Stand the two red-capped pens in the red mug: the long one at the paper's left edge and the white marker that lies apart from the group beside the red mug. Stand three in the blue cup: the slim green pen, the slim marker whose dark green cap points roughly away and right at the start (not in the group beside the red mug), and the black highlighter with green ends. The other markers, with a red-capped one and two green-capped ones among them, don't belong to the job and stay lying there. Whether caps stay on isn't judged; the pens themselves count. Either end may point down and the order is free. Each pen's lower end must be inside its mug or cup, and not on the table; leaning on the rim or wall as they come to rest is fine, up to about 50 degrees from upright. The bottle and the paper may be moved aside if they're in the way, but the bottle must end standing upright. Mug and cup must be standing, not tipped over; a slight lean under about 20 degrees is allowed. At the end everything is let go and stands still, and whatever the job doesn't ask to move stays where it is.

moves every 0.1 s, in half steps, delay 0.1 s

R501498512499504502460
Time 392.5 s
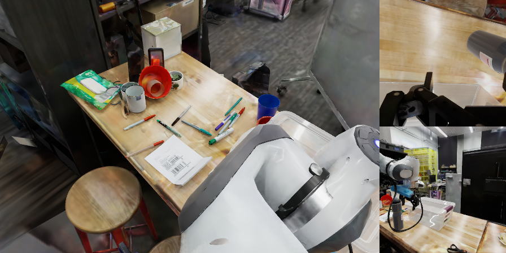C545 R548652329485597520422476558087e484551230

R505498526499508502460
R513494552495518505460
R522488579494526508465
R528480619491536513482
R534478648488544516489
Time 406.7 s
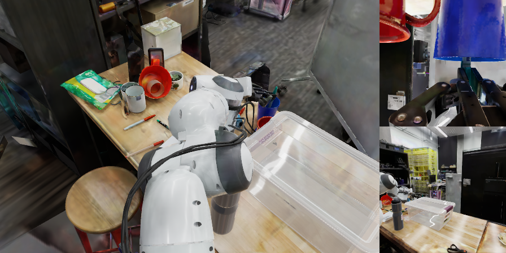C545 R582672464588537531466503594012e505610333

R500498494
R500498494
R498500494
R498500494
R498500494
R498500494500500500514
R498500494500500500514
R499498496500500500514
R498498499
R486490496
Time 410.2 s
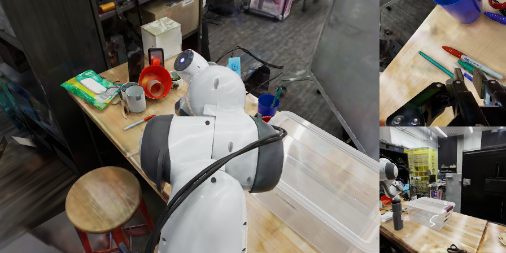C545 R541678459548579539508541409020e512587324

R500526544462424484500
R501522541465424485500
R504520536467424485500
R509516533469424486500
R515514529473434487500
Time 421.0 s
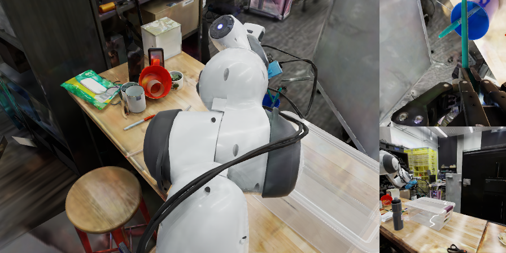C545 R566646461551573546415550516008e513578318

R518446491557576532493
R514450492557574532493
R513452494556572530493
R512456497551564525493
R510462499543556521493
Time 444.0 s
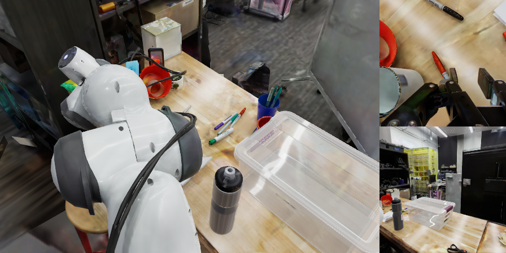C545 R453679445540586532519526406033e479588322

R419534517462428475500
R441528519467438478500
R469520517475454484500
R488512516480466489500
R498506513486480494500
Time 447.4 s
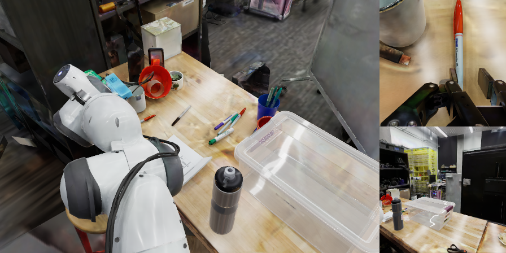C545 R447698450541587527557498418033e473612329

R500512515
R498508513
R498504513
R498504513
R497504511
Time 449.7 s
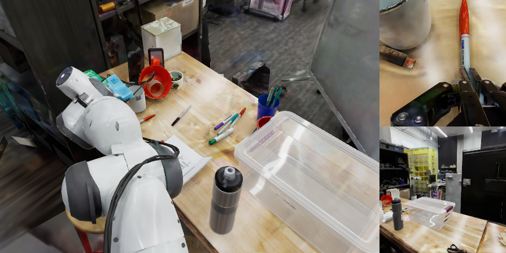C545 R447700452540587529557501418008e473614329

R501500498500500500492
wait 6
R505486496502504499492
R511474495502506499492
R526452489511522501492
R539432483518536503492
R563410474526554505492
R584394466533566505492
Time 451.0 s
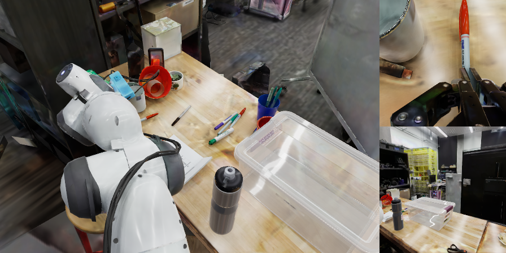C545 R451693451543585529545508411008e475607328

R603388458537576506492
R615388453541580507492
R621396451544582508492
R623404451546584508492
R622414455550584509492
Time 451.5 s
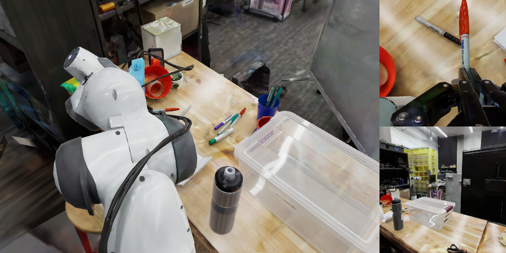C545 R473674447554580527496534406008e480588322

R620422460552582508492
R617430465554582508492
R615434472558582506492
R614438478560580506492
R613440482562580505492
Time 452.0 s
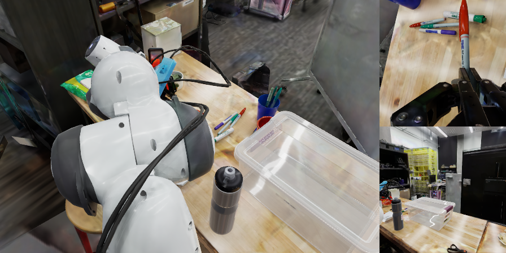C545 R499661441563574521449561439008e485577316

R613444487563578503492
R611446489565578502492
R609452494566576500492
R607454497568576497492
R606458499569574495492
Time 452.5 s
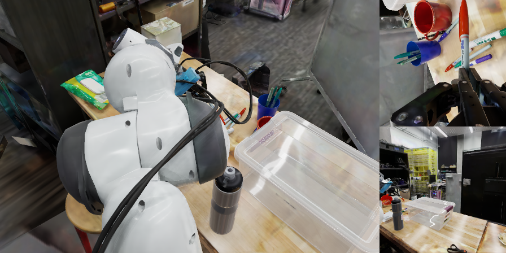C545 R523654437571569514430571501008e489573314

R606460501571574494492
R605462504573574492492
R604464508572572490492
R601470511571570488492
R596474516571570488492
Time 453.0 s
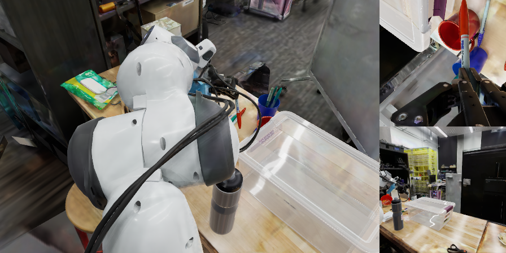C545 R546649434577564506447557563008e492574314

R579480523565560486492
R563484530556552486492
R536490533542538488492
R518494534530528489492
R501492533519518493492
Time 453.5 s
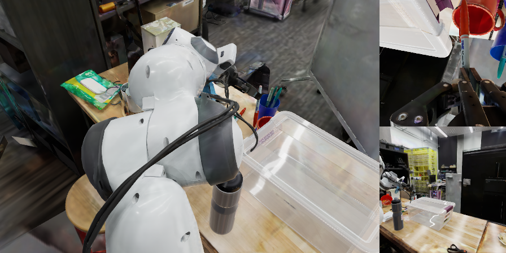C545 R560649433581559500475534591008e493576317

R492490531513510494492
R487488529509504495492
R487488527505502496492
R486488525505502495492
R486488525505502495492
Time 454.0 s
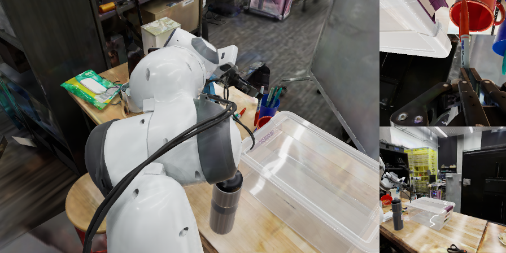C545 R560649434581559499478531593008e493579319

R488488524505502495492
R490488522
R492490515
R498492507
R501494502
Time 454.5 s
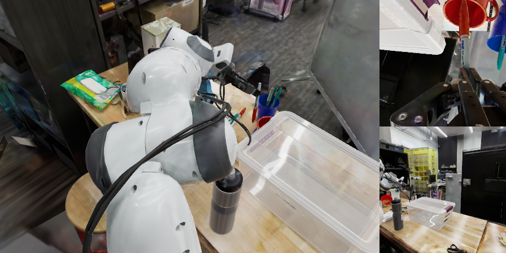C545 R558648437582557500480530593009e492581321

R503496497
R503498495
R501500496
R499502496
R499502496
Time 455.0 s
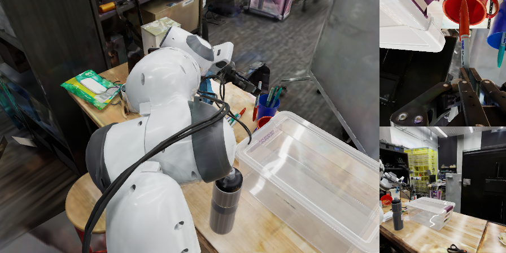C545 R559647437583556500480529593009e493582321

R499502496
R499502496
R499502496
R499502496
R514502498
R530504502
R558510508
R583518516
R583540522
R574560525
R545582527496494501492
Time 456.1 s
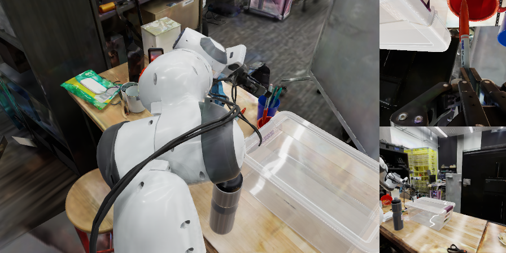C545 R571651436582557499482528594009e496584323

R525598528498494499492
R510600526498494499492
R503598526
R505576524
R507554523
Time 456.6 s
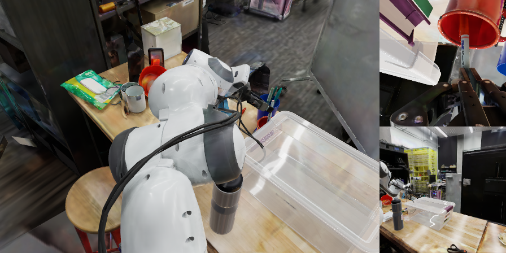C545 R573670437582557498480531593009e497590326

R508528523
R510510522
R510502520
R507500519
R507502517
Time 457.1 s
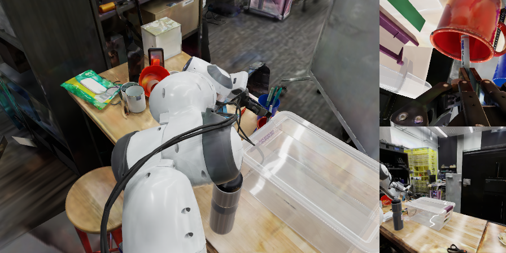C545 R573673437582557498480531593009e497594328

R507504517
R506504515
R505506511
R502506508
R499504504
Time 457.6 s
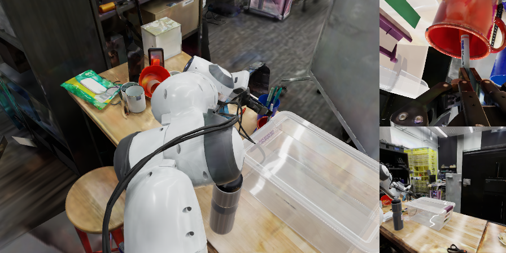C545 R574673439582557500480530593009e498595328

hold
hold
R499498498
R499498496
R501498496
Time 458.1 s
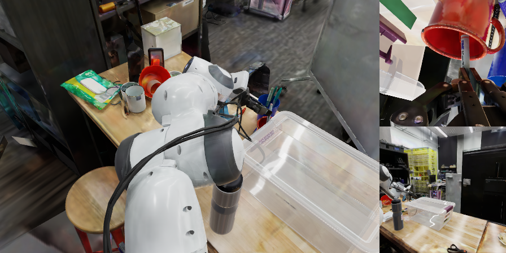C545 R574673440582557500479530593009e498595329

R499498496
R499498496
R499498496
R499498496
R499498496500500500517
R499498496500500500517
R499498496500500500517
R499498496
R488486495
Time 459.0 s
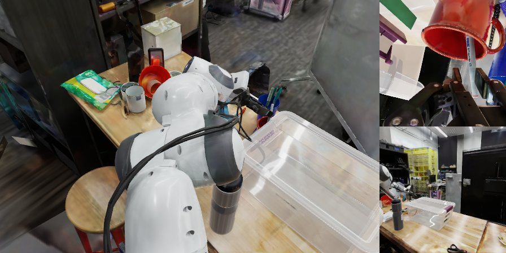C545 R574673440582557500479529593025e498595329

R477474494
R452458491488490501500
R430448487475480501500
R398444479457462502500
R378446472444450501500
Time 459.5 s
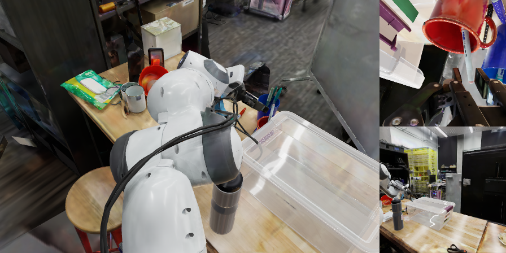C545 R565667441581559502471536589025e495590326

R365454463435438498500
R361464458432434496500
R362480454429430493508
R364490451429430493508
R368500452431428491507
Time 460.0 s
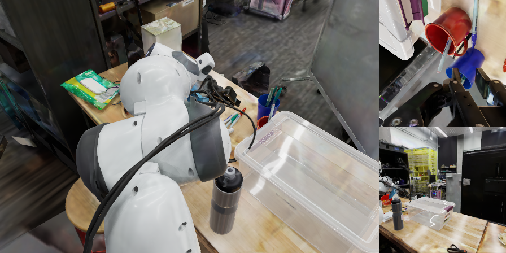C545 R537661437577563510441565548033e489579318

R370506454432428488500
R373512455432426486500
R375516454433426484500
R377522456435426483500
R380524457435426483500
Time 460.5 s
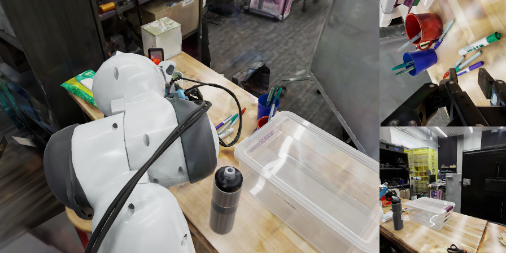C545 R509665431573566518435575487033e484573312

R383528460436424481500
R383528462436424481500
R386530464438422478500
R388532465440422478500
R393532466442422477500
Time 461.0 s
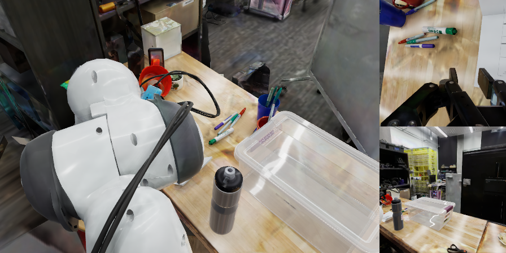C545 R483672424567570524461561431033e480571309

R396534469442422477500
R401536472441420475500
R404538477443418475500
R412540483445420474500
R420542487447420474500
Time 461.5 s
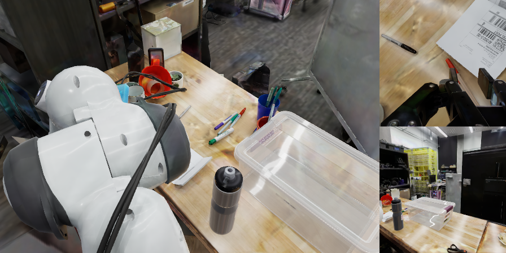C545 R461678417561574529510530405033e476572308

R443538495456430475500
R459532503462438477500
R480524510474452482500
R492520515482464487500
R499514517491478492500
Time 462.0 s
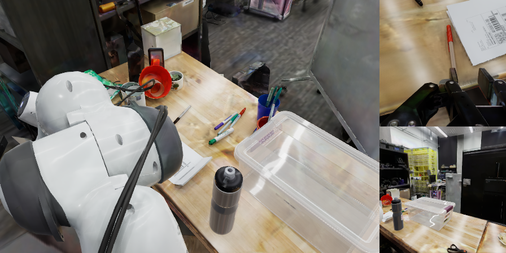C545 R451682414558575532545503411033e474573309

R502512516496486495500
R504512515499490496500
R504512515499492496500
R504512515501492496500
R503512512501494498500
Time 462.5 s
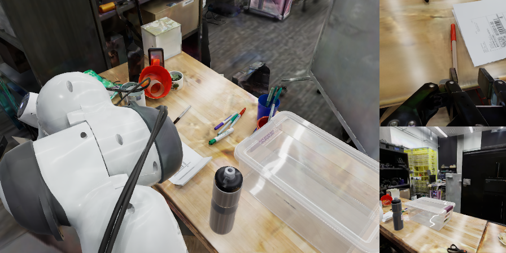C545 R452683415557575533550501413033e474574309

R502510508
R499504504
hold
R498496501
R498496501
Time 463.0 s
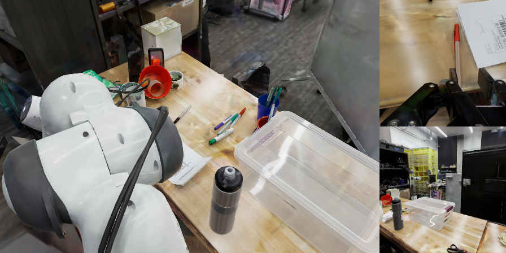C545 R451684416557574535551501414033e474575310

R501496502
R501496502
R501496502
R501496502
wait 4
R504516499
R506532500
R509550502500502500500
R509560504
R508562506
R504552507
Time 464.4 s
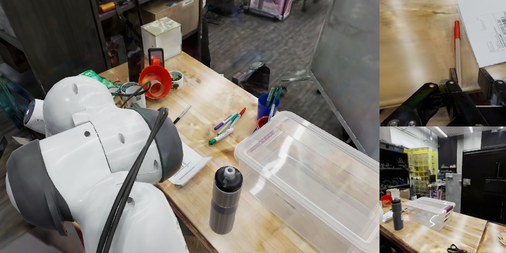C545 R453690416557575534551499414033e474577312

R502542508
R501532510
R501526510
R499522511
R501524510
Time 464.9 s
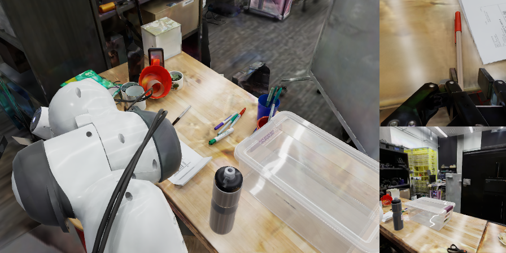C545 R454695416558575533551499414033e473579314

R501526510
R500526508
R500522508
R498518509
R498512509
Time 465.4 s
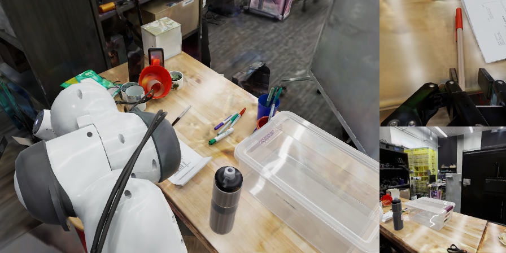C545 R454698416558575533551499414033e473580315

R498510507
R498510507
R498510507
R498508507
R497506505
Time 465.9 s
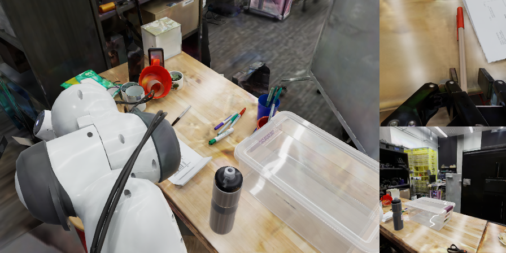C545 R454699417557575534551500414033e473581315

R499504502
hold
hold
R498496499
R498496499
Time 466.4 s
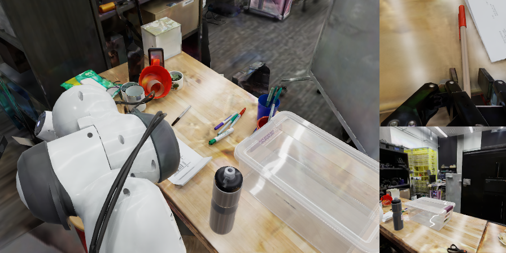C545 R454700418557575534550501414033e473582315

hold
hold
R503498497
R503498497
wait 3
R501498498500502500467
R501498498500502500467
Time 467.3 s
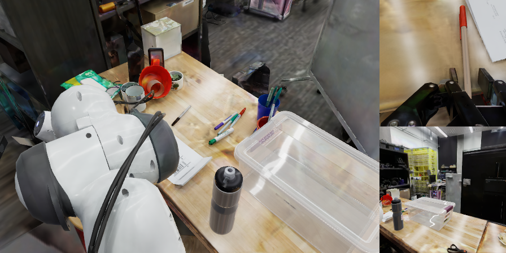C545 R454699418557574534550501414030e472582315

R501498498498502501470
R501498498498500499487
R501498498498500499494
R501498498498500501494
R499498498498500501494
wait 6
R503488497501504502494
R508474498503506503494
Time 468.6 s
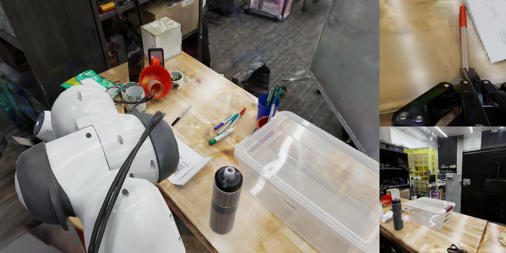C545 R454699418558574534550501413007e473581315

R522450498513520509494
R537432500523530514494
R565410500535548521494
R589398498545558527494
R609394496550566531494
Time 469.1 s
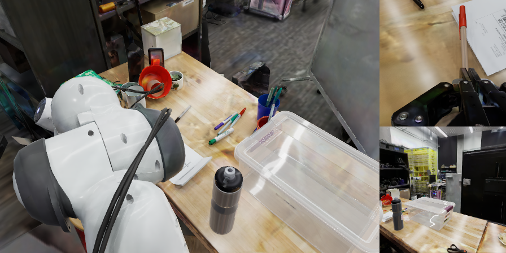C545 R461686421558574533531518407007e476575311

R620394497553570535494
R623404501556574536494
R624414504558574536494
R625426508558576536494
R622436511558576536494
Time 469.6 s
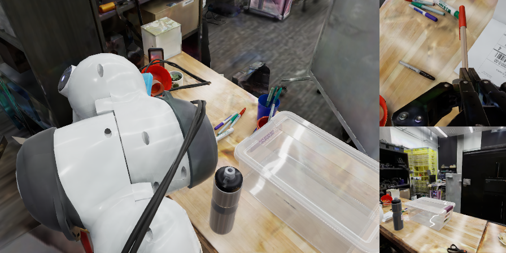C545 R485664424560574532481551416007e486565304

R623444517560576535494
R624448521560578535494
R627454522561578533494
R627458524561578533494
R629462528561578531494
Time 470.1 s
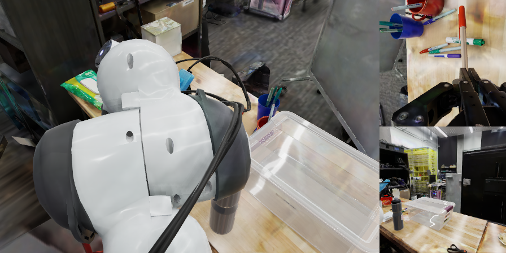C545 R511653427561574528437567461007e493561300

R630464532561578531494
R633466537562580528494
R634470539561580526494
R636476540563580524494
R637482544562580522494
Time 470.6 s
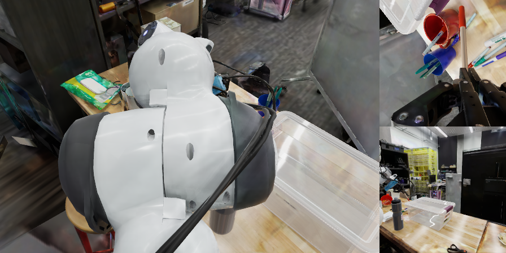C545 R537644430562575524421557524007e498561301

R636492549562580520494
R635500551561578518494
R617508552556570513494
R600516551549562511494
R569520547538546508493
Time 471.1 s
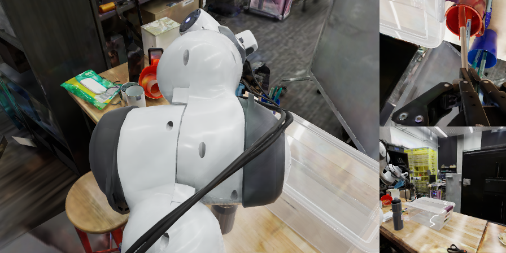C545 R562642433563575519441531574007e502564306

R546520543530532504493
R525516537521520500493
R513510530515510500493
R509506524510506499493
R508504521508504500493
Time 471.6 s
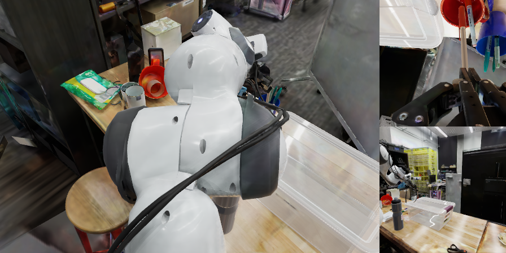C545 R566644436564575518451522584007e504568310

R510506520506504498493
R509508518506502498493
R509508516
R506508513
R502504508
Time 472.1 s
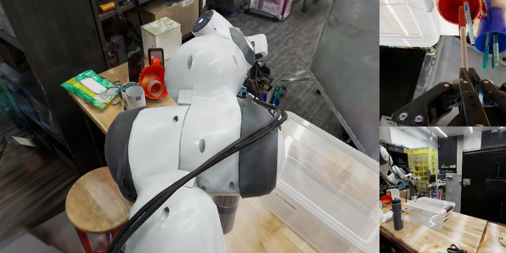C545 R567644438565574519452520585007e504569311

R501500504
R498496501
R499496498
R499496496
R499498496
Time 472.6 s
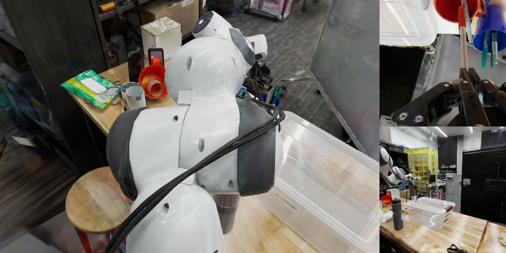C545 R568645439565574519452520585007e504571313

R499498496
R499498496
R499498496
R499498496
R499498496
R506514500
R514530504
R514568506
R512604507
R510628506
R507634504
R505608505
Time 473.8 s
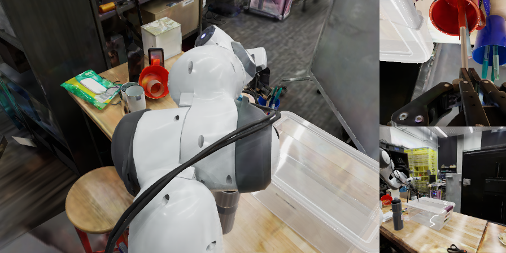C545 R569660439564575519452520585007e504574316

R505578505
R507540502
R507514502
R507500502
R507498502
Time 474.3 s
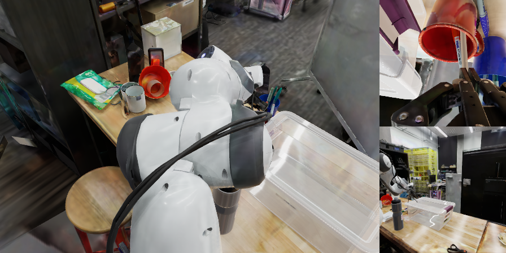C545 R569670440564575518452520585007e504579319

R507498502
R505500503
R504502501
hold
hold
